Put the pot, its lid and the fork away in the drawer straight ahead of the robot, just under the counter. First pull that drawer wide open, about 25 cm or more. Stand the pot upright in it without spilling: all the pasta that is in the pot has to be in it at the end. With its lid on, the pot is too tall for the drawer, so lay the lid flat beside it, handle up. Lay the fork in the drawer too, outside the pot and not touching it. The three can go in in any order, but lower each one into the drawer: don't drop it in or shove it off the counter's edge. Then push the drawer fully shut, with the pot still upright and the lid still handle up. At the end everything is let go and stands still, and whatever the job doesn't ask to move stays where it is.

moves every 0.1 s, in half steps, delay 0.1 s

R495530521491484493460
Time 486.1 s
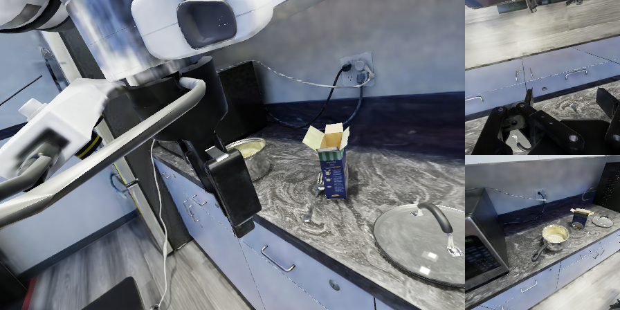C521 R487542308498598518458483589088e376441271

R489558545482468485460
R485584564475454478460
R481598574472446474460
R481602572470442473460
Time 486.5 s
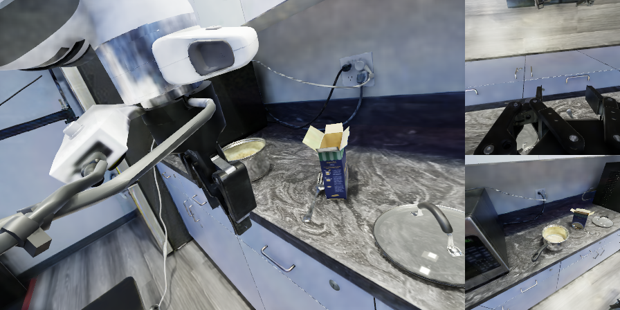C521 R485549314502599510446493584059e377440272

R484600570470442473469
R486598569470442473479
R488598571472444474490
R487598573472446474500
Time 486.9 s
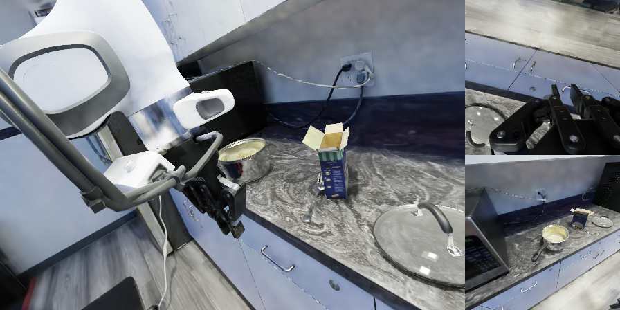C521 R482564325515599496424514563023e383439279

R487598573472448474500
R490594569475452476500
R492592568477456478500
R494588568479458481500
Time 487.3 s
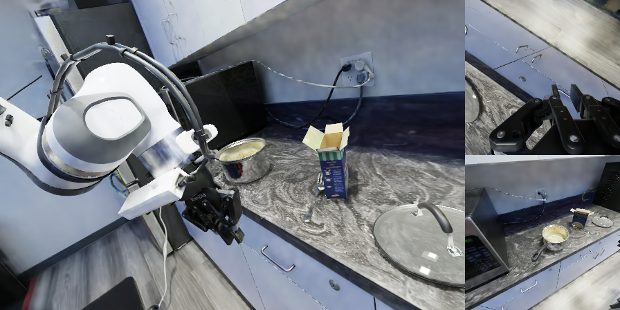C521 R478577335531594487413533536023e393438290

R500586571479458481500
R505590579479456479500
R508596584477454476500
R516600583475452476500
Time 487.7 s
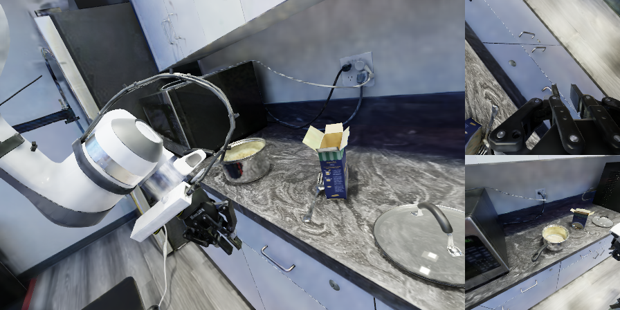C521 R475590343544588484411546509023e406441299

R520604586473450474500
R533602576475450474500
R543600565475450474500
R552588548479456477500
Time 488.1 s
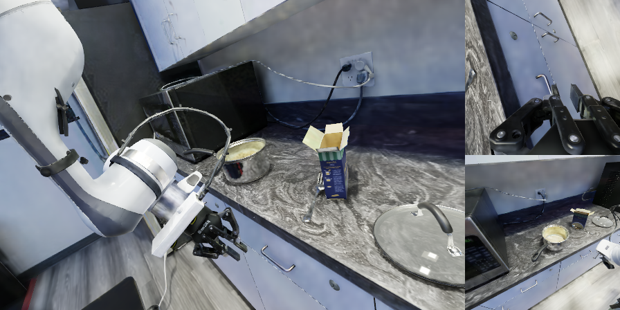C521 R476603352558580486419555478023e421448311

R556576534481462479500
R551558522486472484500
R548544515490478486500
R536526513495486491500
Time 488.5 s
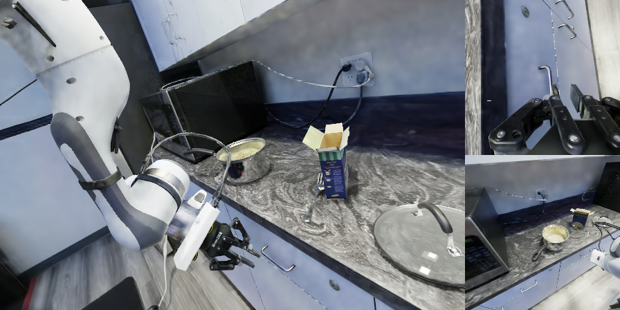C521 R481614356567573490431558457023e431457319

R527512512499492494500
R519502511501496494500
R515496510501498494500
R513494510
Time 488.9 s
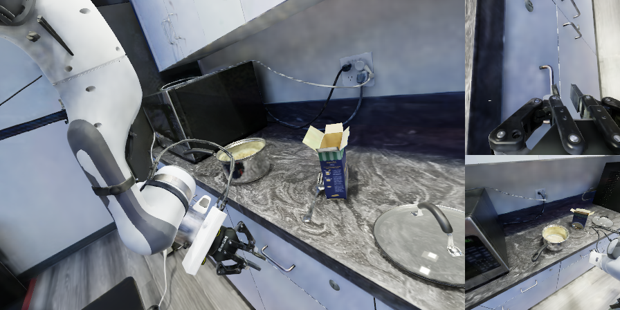C521 R484617356569572491433558453023e434460321

R513496510
R511496508
R508500503
hold
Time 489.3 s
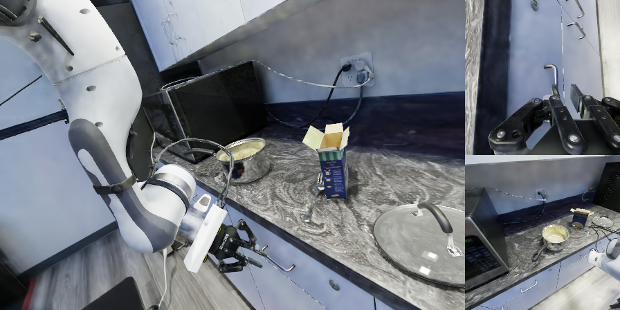C521 R485616357570571492435559453023e434460322

hold
hold
hold
hold
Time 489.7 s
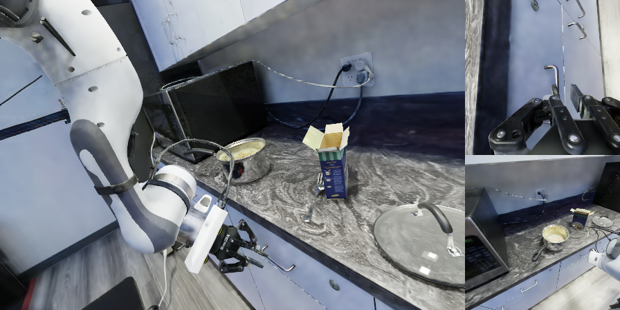C521 R485616357571570492435560453023e434460322

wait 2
R515512496
R529526492
R540538492
R542546492500504502500
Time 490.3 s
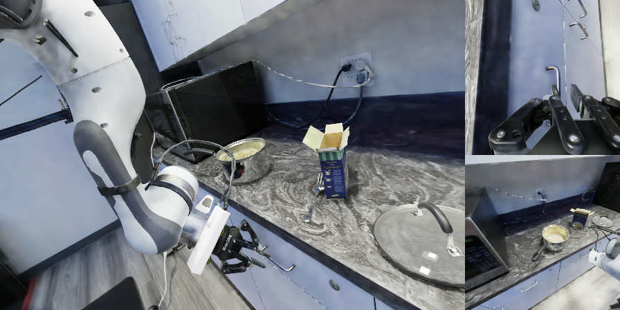C521 R487617357571570493436560453023e435462323

R531544496
R522540501
R514528504
R508518501
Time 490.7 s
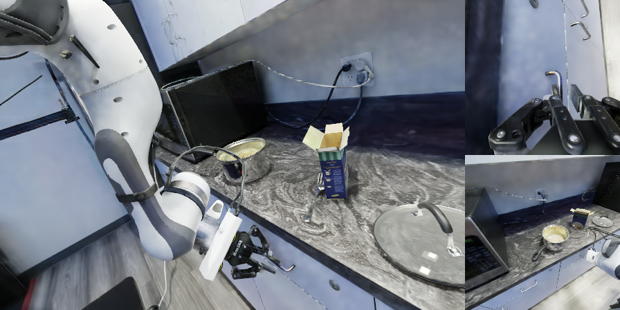C521 R492623356571570491435560454023e439466324

R506508501502500502490
R506504499502500502490
R506500499502500502479
R503502494500502502487
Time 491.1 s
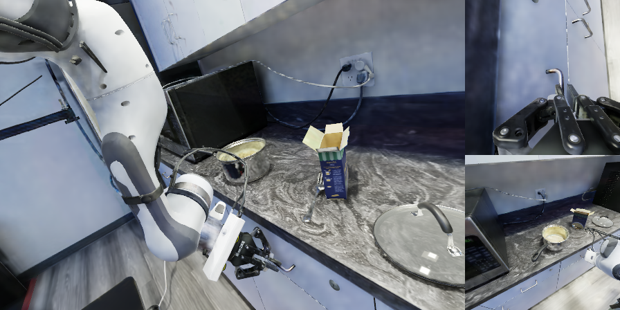C521 R493624357571570492435561454011e440468325

R501502494500502502490
R499504494499502504493
R499504494499502504493
R499504494499502504493
R499504494
R499504494
R499504494
R499504494
R486504484
R473504476
R460504468
R448502458
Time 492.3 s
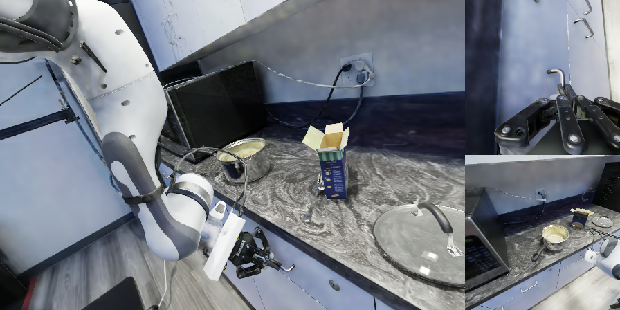C521 R493624358572569492436561454008e440468325

R437502450
R425502443
R405502430497502508493
R391502417497502510493
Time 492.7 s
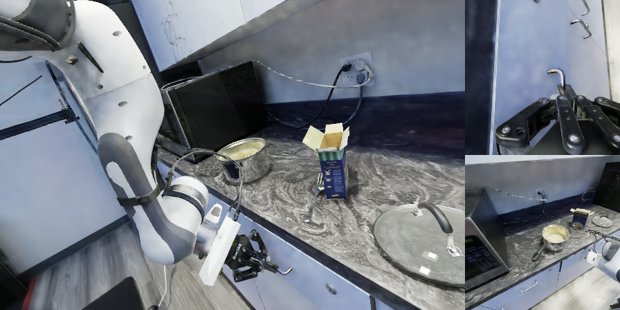C521 R490624356572569493437562454008e439467325

R380502410495502509493
R374502407494502511493
R372502405492502511492
R372502405492502513493
